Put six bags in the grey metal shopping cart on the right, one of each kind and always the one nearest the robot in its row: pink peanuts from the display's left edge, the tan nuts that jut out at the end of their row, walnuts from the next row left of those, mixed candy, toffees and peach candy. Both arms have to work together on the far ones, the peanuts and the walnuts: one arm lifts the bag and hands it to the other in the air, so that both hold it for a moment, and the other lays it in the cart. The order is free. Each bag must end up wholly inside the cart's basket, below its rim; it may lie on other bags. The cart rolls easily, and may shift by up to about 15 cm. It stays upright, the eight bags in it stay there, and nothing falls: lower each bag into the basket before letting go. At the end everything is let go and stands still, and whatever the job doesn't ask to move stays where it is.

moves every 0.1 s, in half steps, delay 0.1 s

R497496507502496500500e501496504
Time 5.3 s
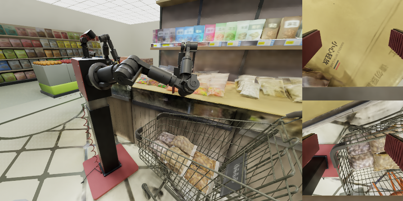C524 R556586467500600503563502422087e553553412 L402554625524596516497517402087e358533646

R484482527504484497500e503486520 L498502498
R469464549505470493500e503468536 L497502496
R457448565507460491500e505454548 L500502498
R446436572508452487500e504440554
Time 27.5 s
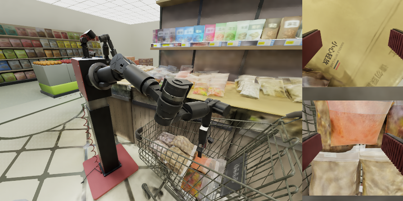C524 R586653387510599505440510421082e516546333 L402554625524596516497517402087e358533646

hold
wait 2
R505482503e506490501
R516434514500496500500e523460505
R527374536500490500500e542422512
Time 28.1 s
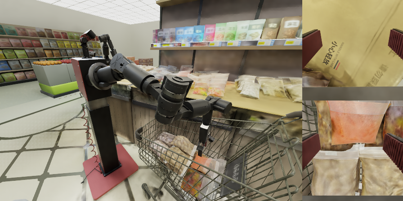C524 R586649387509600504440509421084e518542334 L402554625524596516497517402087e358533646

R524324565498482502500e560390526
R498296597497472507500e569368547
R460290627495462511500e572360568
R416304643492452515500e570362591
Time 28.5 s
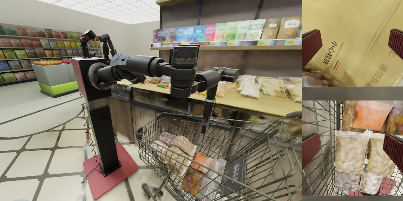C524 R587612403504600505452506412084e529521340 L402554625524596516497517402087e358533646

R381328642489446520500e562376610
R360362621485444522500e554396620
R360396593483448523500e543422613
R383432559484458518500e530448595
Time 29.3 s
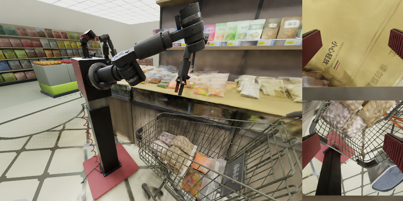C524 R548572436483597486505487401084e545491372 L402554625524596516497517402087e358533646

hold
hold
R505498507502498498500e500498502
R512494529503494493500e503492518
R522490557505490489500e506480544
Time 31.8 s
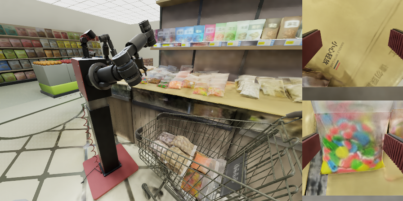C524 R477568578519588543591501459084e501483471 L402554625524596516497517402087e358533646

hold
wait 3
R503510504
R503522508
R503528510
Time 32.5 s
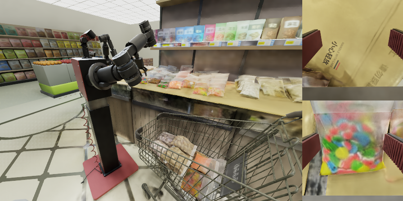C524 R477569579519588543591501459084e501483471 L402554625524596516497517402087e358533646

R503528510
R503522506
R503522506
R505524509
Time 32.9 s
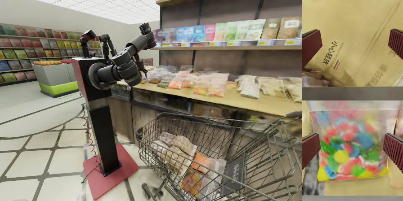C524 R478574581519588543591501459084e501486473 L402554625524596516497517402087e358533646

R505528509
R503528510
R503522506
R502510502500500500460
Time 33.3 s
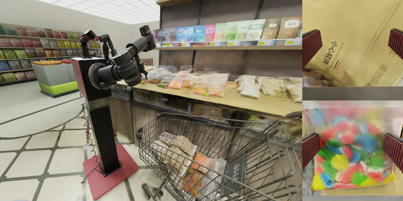C524 R478579583519588543591501459084e501489474 L402554625524596516497517402087e358533646

R500502500500500500460
R500500500500500500460
R502500500500500500460
R500500502500500500460
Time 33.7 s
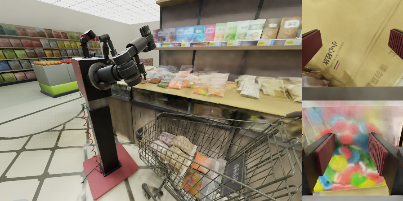C524 R479580583519588543591501459044e501490474 L402554625524596516497517402087e358533646

R500500502500500500460
R500500500500500500460
R498464488
R494426475
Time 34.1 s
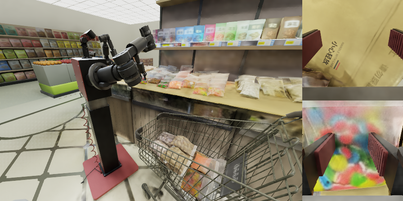C524 R479579581519589542591500459044e502487473 L402554625524596516497517402087e358533646

R504416459
R516424445
R523430436
R525430434
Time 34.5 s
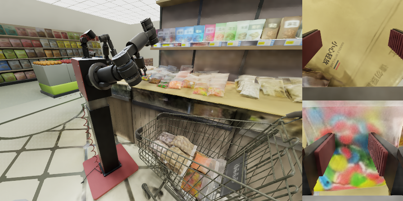C524 R481563571519589542591500459044e506478465 L402554625524596516497517402087e358533646

R525430434
R527428435
R515458464
R505486491
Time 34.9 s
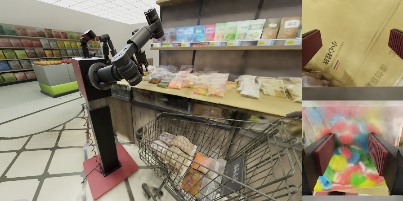C524 R485551560519589542591500459044e512471455 L402554625524596516497517402087e358533646

hold
hold
hold
hold
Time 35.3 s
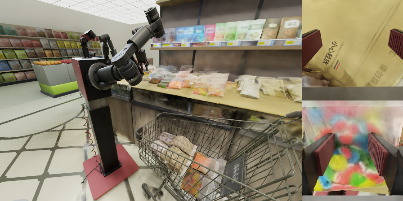C524 R485551559519589542591500459044e514470453 L402554625524596516497517402087e358533646

R517496493500504498490e503496493
R566490478498512498490e517490477
R627482454495526497490e534484453
R684476419493540497490e548480428
R721474381492550499490e559478403
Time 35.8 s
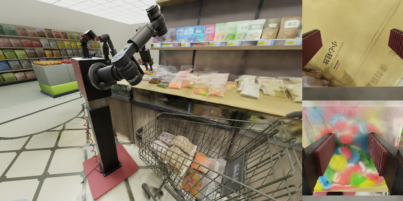C524 R503548552525589537585498448044e518468447 L402554625524596516497517402087e358533646

R739476338488558504490e564482382
R735486296487564508490e565490363
R716502259486568516490e563504348
R680524232485570524490e558518338
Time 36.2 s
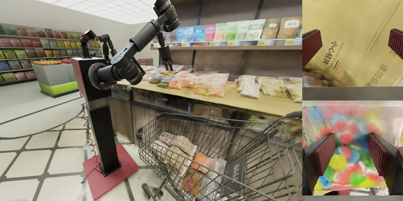C524 R551545515534593516556494417044e530466422 L402554625524596516497517402087e358533646

R632546220486570530490e547534338
R579568222485564536490e538550339
R530582241488558542490e527562349
R487588271490552546490e517570362
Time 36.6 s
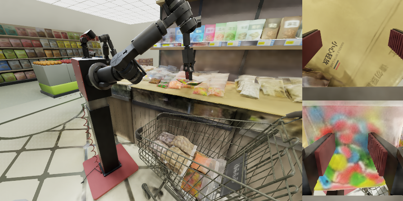C524 R575556458513599493512491401044e539473390 L402554625524596516497517402087e358533646

R458590306490546546490e507574382
R441582343494538543490e502572401
R437566382495528537490e497564422
R446548421496518529490e497550448
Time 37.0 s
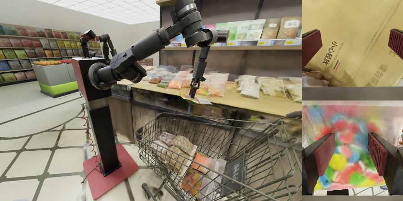C524 R566573420478597487486484402044e541487368 L402554625524596516497517402087e358533646

R466528458498510516490e498530470
R488512484501504506490e498512486
R497502496
hold
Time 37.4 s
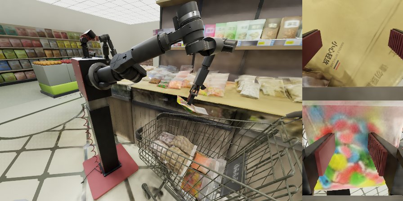C524 R560578412468594488481481404044e541493361 L402554625524596516497517402087e358533646

hold
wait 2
R509516495500506498490e499508494
R536558481503516492490e496534472
R563614463506530485490e490570445
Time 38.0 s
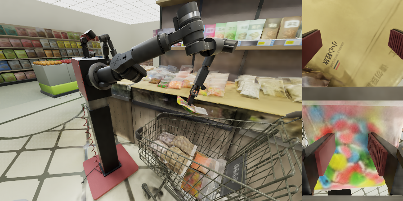C524 R562581412469595490478482404044e540496359 L402554625524596516497517402087e358533646

R575664449507538481490e484604432
R571702445505540479490e478630430
R548726457505536481490e474648443
R524722484508526483490e470648462
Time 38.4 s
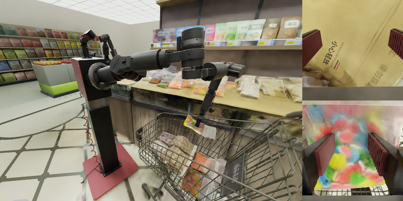C524 R577617401482598500450491414044e537516347 L402554625524596516497517402087e358533646

R498702502506518489490e469636480
R484658518505512493490e475608495
R485598520503506495490e484568500
R492538511e492528501
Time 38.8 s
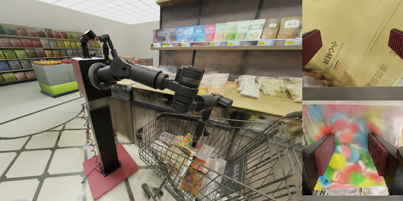C524 R578654402491599506439499421044e531540343 L402554625524596516497517402087e358533646

R499508504
hold
hold
hold
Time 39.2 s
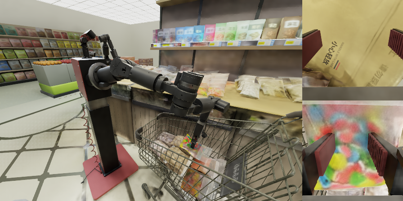C524 R577656403491599506439500421044e531544343 L402554625524596516497517402087e358533646

hold
R500512500
R500524500
R498528500
R500528500
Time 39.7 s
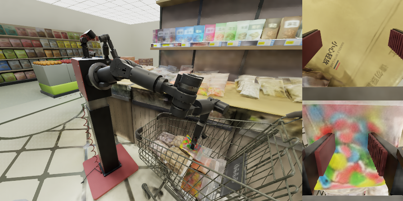C524 R577659403492599506439500421044e531546343 L402554625524596516497517402087e358533646

R500522500
R500510500500500500532
R500502500500500500532
R498500500500500500529
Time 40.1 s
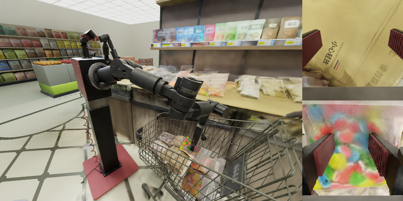C524 R577662403492599507439500420054e530548344 L402554625524596516497517402087e358533646

R500500500500500500511
hold
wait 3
R496462503500498500500
R493422505500496498500
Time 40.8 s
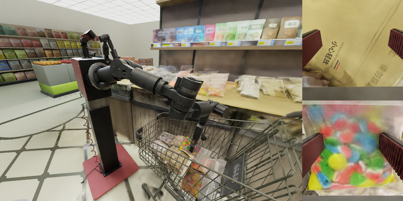C524 R577660403491599506439500420074e531545343 L402554625524596516497517402087e358533646

R484410518497484492500
R474416528492474489500
R466418531490470487505
R466418533492470487505
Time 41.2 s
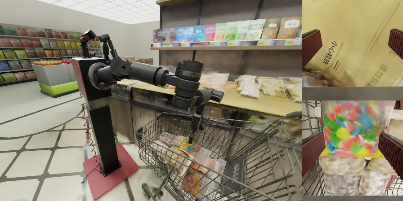C524 R572642409498600502452501413074e533531342 L402554625524596516497517402087e358533646

R464418533492470487506
R465418535490470487500
R464418533490470487505
R465418535492470487505
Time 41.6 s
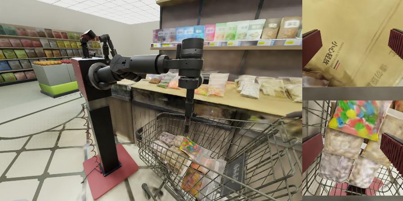C524 R565627415505600497468499405079e535518344 L402554625524596516497517402087e358533646

R467418537492470485506
R465418537492470485505
R481452521495482493500
R497486508498494498500
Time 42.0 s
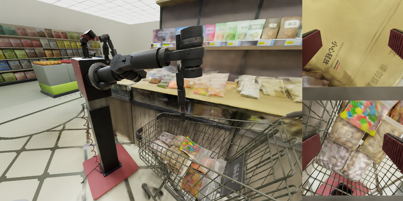C524 R558611422516599493487495401083e538511349 L402554625524596516497517402087e358533646

hold
Re500504498
Re499510496
hold
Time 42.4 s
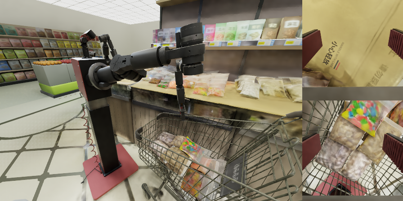C524 R558610423516598493489495401083e539509350 L402554625524596516497517402087e358533646

hold
hold
hold
hold
hold
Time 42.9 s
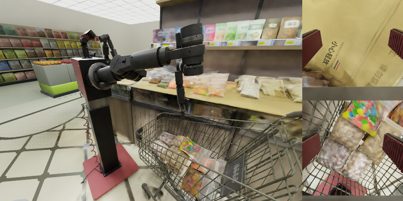C524 R558610423517598493489495401083e539510350 L402554625524596516497517402087e358533646

hold
R507490509502498498500e500504500
R528462538505486491500e504482512
R552422581510472482500e509450531
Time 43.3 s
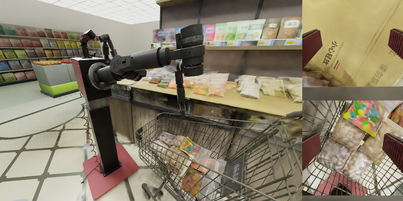C524 R559608424518598494491495400083e539508352 L402554625524596516497517402087e358533646

R563380626513458476500e511422551
R550350665512444470500e511402573
R519328705513432466500e508390596
R472316742513422466500e500390615
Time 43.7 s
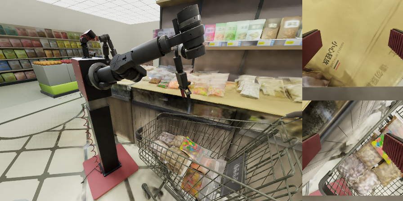C524 R570582453535593512527502404083e541493363 L402554625524596516497517402087e358533646

R412320763511412466500e491394635
R347338769512406468500e480406644
R389412655505444481500e485448589
R358430640504444483500e479458592
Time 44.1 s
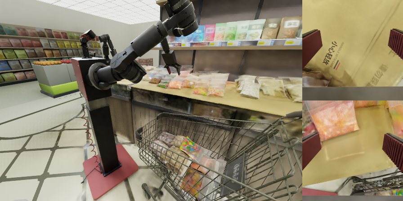C524 R551548504538582543577497437083e539473389 L402554625524596516497517402087e358533646

R277416679505418479500e468452626
R337444620506446489500e476470586
R329462591505450491500e473478581
R270456602505432489500e462478604
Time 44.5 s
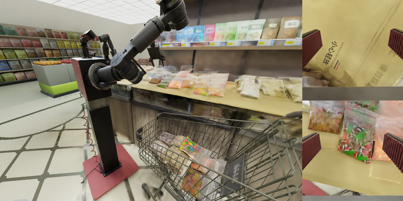C524 R513534533523576561597487480083e533465410 L402554625524596516497517402087e358533646

R250460586505432493500e457484607
R305476550503450495500e465492580
R384488525502472498500e479498548
R455496509502490500500e490500518
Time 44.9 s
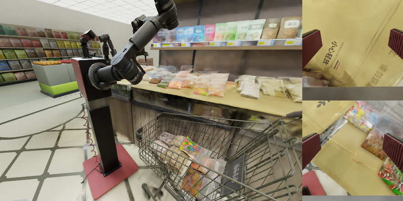C524 R474527546502573568597483516083e527463425 L402554625524596516497517402087e358533646

R490500501
hold
hold
hold
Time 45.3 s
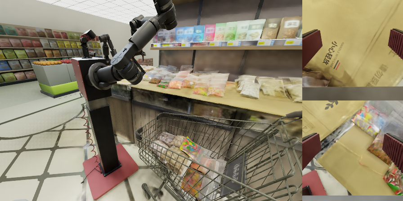C524 R470527546500573568597483518083e526463427 L402554625524596516497517402087e357532646

L494500503e494496501
L481500511501494504500e477488505
L465498521501486510500e453472511
L446498532502480514500e431460512
L427496539502474516500e409454511
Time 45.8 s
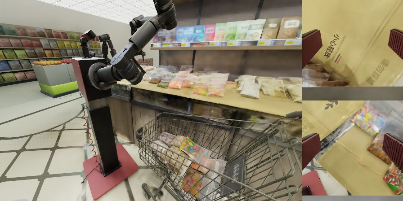C524 R470527546500573568597483518083e526463427 L396554628518597518502518402087e350529647

L413496541499468518500e391446503
L400496539497462519500e378442493
L389496532494456517500e368440481
L384494525490450516500e362440467
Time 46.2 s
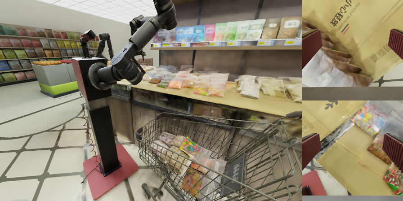C524 R470527546500573568597483518083e526463427 L378553636501598518523518404087e328518647

L385496516488448512500e364442453
L388496506487446508500e368448440
L394494497484444504500e379456432
L404494492484448502500e392458425
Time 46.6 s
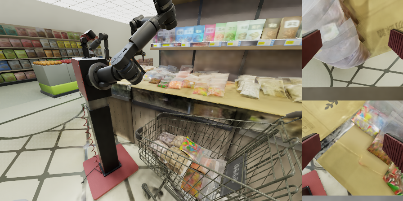C524 R470527546500573568597483518083e526463427 L352552638488599504559511420087e299506635

L419496487488452498500e406466423
L431496486489454495500e421474427
L448496487489462495500e441480438
L462496491493472495500e459486451
